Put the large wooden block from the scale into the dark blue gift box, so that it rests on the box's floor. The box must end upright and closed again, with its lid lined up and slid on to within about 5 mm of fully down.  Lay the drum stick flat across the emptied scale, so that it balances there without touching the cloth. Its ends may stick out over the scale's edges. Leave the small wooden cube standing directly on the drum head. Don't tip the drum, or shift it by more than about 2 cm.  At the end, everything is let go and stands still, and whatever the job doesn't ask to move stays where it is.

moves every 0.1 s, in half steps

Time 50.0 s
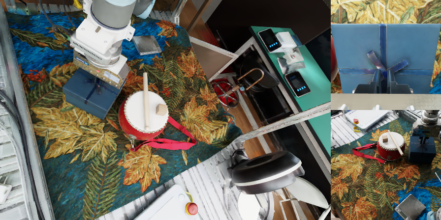C556 R498641338499600503594502465010

R501508498493500496491
R501506498495500497491
hold
hold
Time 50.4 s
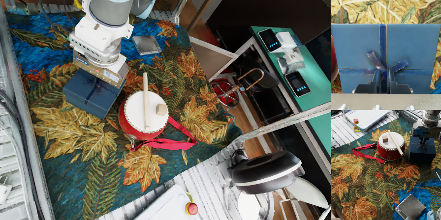C556 R498642338500600501594500465010

hold
hold
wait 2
R499506497
R500512500
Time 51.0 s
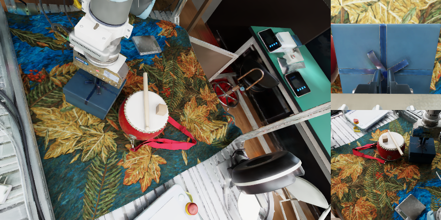C556 R498642338500600500594500465010

R500520500
R500526500
R500528500
R500528500
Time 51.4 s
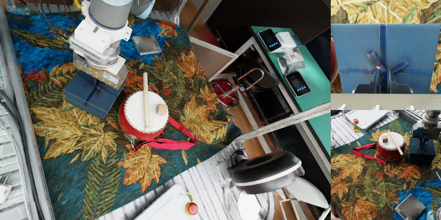C556 R498645337500600500594500465010

R500526500
R499522502
R499518502
R499514502
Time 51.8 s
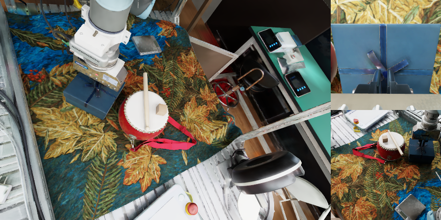C556 R498647337500600500594500465010

R500510500500500500521
R500506500500500500521
R500504500500500500518
hold
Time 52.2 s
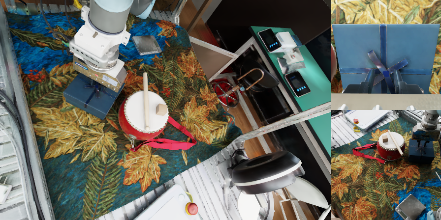C556 R498648337500600500594500465029

hold
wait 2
R500490500502500501506
R500476500500500500506
R500464500
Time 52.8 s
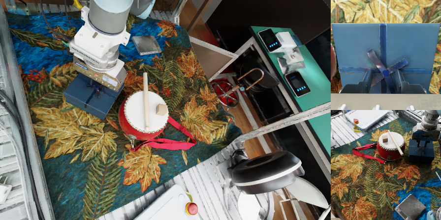C556 R498648338500600501594500465034

R500454500
R500448500
R500446500
R501450498
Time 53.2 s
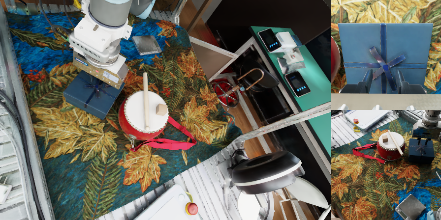C556 R498643338500600501594500465035

R501460498
R501472498
R501482498
R501488498
